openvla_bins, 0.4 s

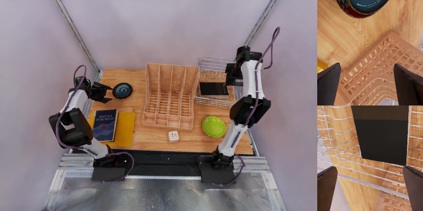R 429 -173 825, 30 17 94, -15 98 -13, 82. L -314 -76 862, 27 -14 95, 28 -94 -21, 60. Camera 855, -1 -51 -86

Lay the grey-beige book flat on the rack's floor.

128 128 127 128 128 127 247 128 128 128 128 128 128 182
